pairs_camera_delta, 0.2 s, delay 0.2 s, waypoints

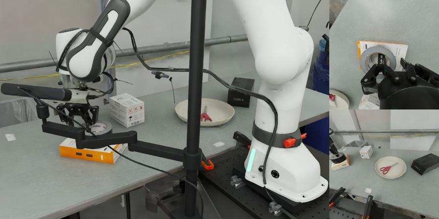R -289 75 1128, 1 92 40, -99 -6 15, 53. Camera 601, 0 -91 -41

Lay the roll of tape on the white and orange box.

position x=+3 y=-4 z=-2 rotation rx=+0.3 ry=+0.5 rz=+0.1 grip=-1
